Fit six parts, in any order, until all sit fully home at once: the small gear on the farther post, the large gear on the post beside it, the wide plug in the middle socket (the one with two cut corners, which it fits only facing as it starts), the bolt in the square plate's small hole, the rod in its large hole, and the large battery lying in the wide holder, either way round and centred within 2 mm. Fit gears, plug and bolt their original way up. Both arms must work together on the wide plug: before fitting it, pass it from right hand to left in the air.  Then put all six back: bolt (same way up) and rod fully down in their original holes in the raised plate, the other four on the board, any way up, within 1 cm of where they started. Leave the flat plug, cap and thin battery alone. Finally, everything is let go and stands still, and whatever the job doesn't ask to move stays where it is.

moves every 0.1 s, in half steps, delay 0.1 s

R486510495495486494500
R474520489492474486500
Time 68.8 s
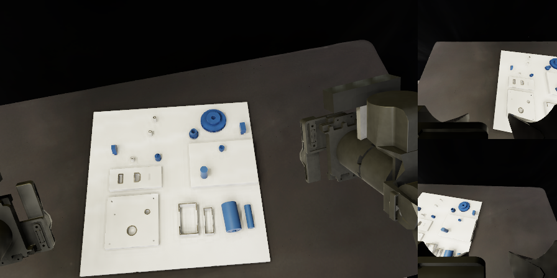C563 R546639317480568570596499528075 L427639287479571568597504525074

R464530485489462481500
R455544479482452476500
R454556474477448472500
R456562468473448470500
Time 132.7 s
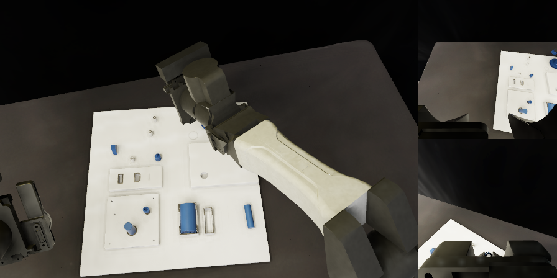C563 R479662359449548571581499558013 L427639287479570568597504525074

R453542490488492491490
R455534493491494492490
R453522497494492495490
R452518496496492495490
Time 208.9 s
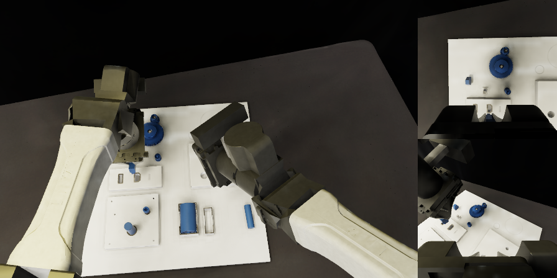C563 R498665326448556564577499564033 L459672328490594532599508507009

L500556493487500510491
L500552493489502508491
L500540493489500506491
L496518495
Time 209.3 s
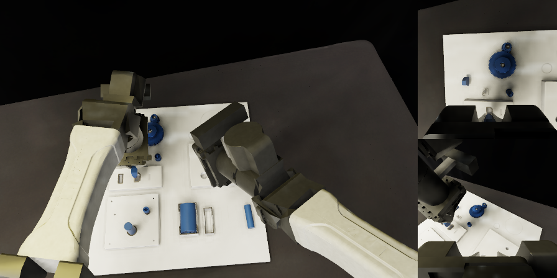C563 R498665326448556564577499564033 L459678327487595527599511506009

L496498501
L497490502
L498490501
L498490501
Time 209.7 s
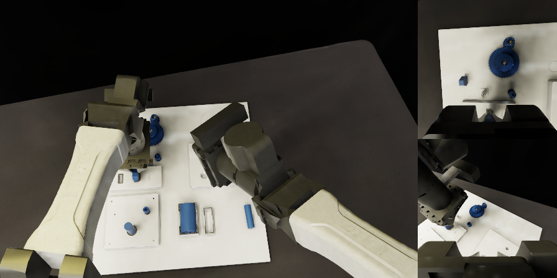C563 R498665326448556564577499564033 L459681326486596526599513506009

L501490502
L501490502
L501490502
L501490502
L500492500
L500494497
L500496497
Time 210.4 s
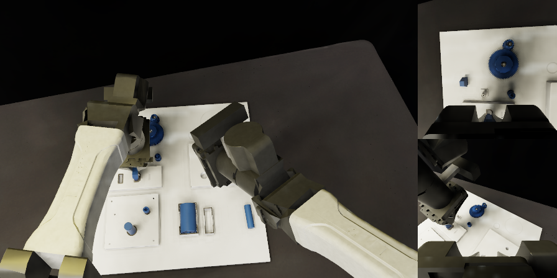C563 R498665326448556564577499564033 L459680327486595527599512506009

L502496496
L502496496
L501498494
L499498496
hold
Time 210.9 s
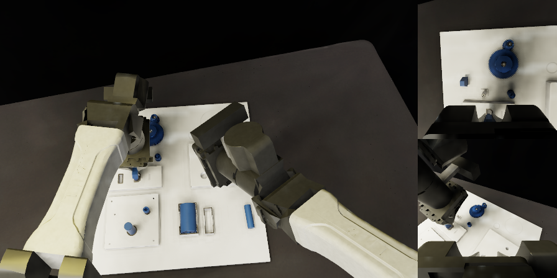C563 R498665326448556564577499564033 L459680327486595526599512506009

hold
hold
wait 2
L501486502
L501476502
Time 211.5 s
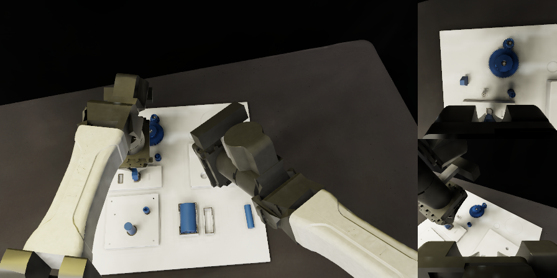C563 R498665326448556564577499564033 L459680327486596526599513506009

L500474503
L500484500497500500491
L498500494490500500491
L498510491487500500491
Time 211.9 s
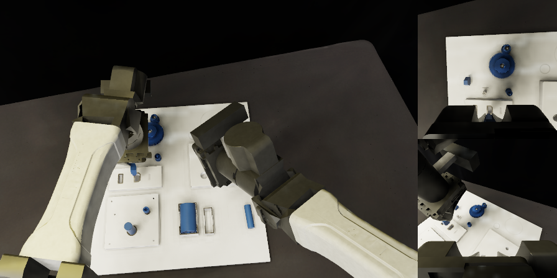C563 R498665326448556564577499564033 L459674328487595528599512507009

L498526491483500500491
L498542484477500499491
L497546482477498499491
L497544482479498498491
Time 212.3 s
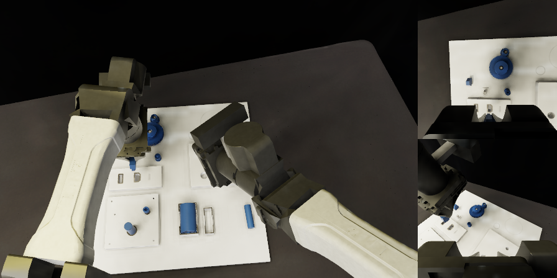C563 R498665326448556564577499564033 L459672329486596526599512506009

L495536484482498499491
L496532488483498497491
L494536489486498498491
L494540489486498498491
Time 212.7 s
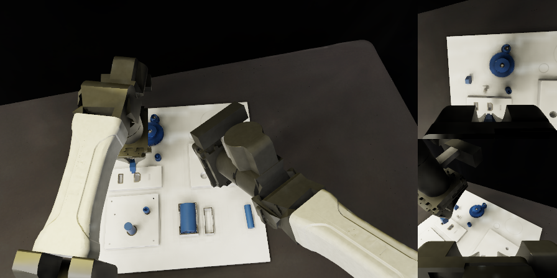C563 R498665326448556564577499564033 L459672328486596523599513506009

L495548486486498498491
L494554489486498498491
L496554491486498498491
L496552495490498497491
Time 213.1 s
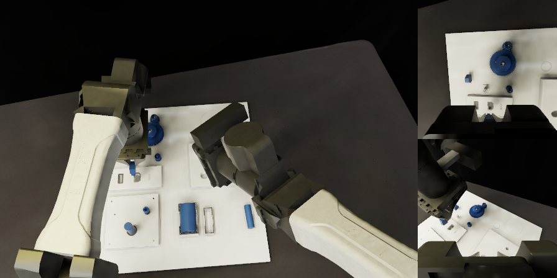C563 R498665326448556564577499564033 L459673327486597521599513506009

L496556498490498497491
L497556500493500498491
L499540508
L498532511
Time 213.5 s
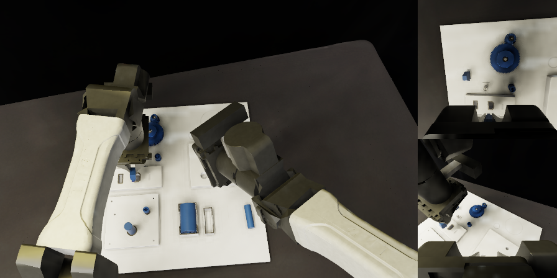C563 R498665326448556564577499564033 L458678325485598515599514505009

L500516517505500496491
L500510520506498495491
L500510520506500495491
L500510517505500496491
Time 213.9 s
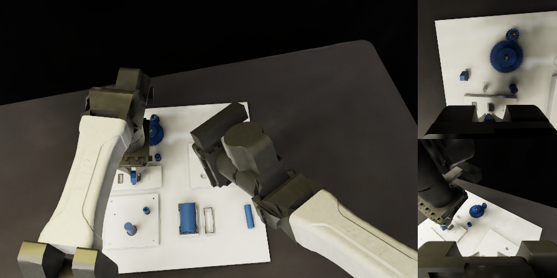C563 R498665326448556564577499564033 L458679324485598515599514505009

L500510513
L500510507
L502510503
L501510502
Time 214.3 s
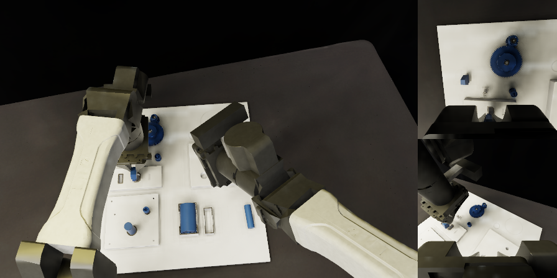C563 R498665326448556564577499564033 L458679326487598517599513506009

L500510500
L499510498
L499506496
hold
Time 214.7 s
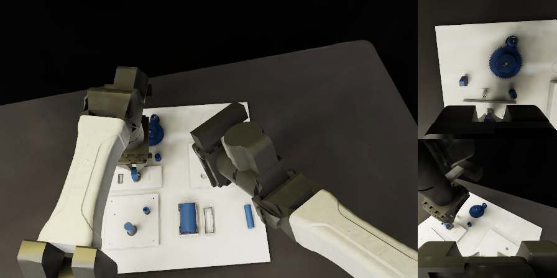C563 R498665326448556565577499564033 L458680327487598517599512506009

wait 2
L500504497
L502508499
L500510497
L500512497
L500516497
L502514496
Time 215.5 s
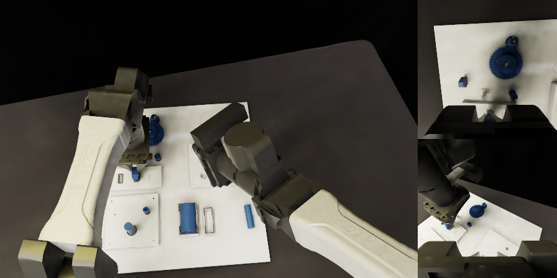C563 R498665326448556564577499564033 L458681327487598517599512506009

L500510497
L500510497
L500510497
L500510497
L502510496
L502510496
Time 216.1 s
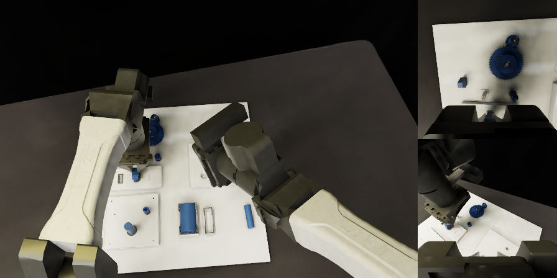C563 R498665326448556564577499564033 L458682327487598517599512506009

L500510497
L500510497
L502510496
L500510497
L502512499
L502512499
L504512502
L508512507
L510512510
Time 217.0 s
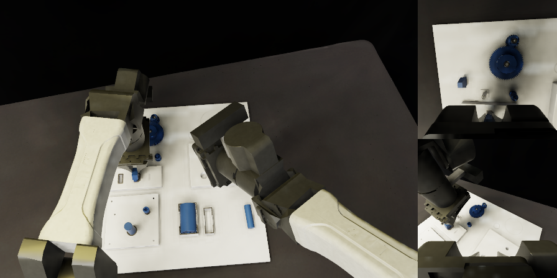C563 R498665326448556565577499564033 L458682327487598517599512506009

L510514510
L507514500502500496491
L504512499510500490491
L505514496518500484491
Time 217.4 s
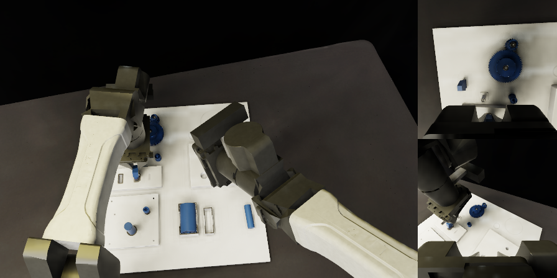C563 R498665326448556565577499564033 L459682328487597519599512506009

L505514496520500480491
L504518495514502485491
L502522493504502489491
L502526493
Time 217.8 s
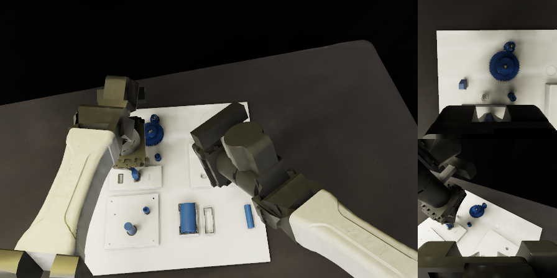C563 R498665326448556565577499564033 L458681328493596529600505508009

L501530492
L501532492
L501534492
L501532492
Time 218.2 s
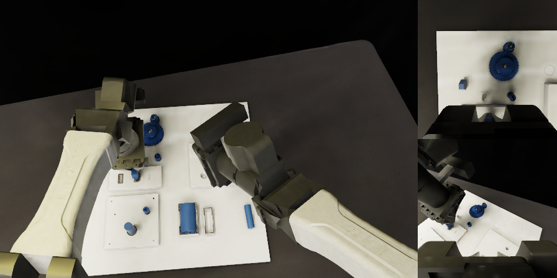C563 R498665326448556564577499564033 L458681328495595530600503507009

L501532492
L502532493
L502532493
L501532492
L502532493
L501532492
L501534492
L502520493
L501506494497500500491
L501494494
L502482496
L500468497
L500456497
L498452491497500500491
